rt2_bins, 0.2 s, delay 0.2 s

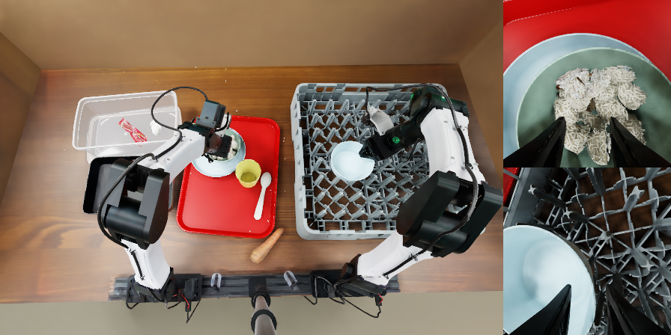R 347 -325 140, 10 33 -94, 49 -84 -24, 33. L 420 106 49, 34 -10 -94, -29 -96 0, 41. Camera 34 8 862, 35 -1 -94, -3 -100 0

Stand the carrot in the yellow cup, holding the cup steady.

0 125 126 149 128 128 131 163 125 128 141 127 129 127 148
